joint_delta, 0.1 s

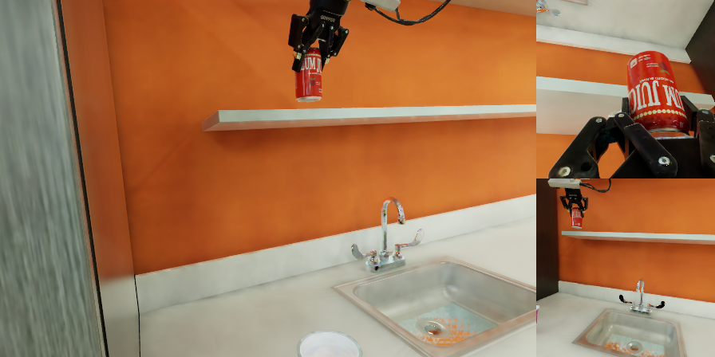R joints 7 -15 2 -105 5 119 -7, 577 116 588, 47 14 -87, -24 97 3, 58. Camera -35 466 450, 92 -37 -13, -38 -92 -6

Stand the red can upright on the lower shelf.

R491609501642470469521459
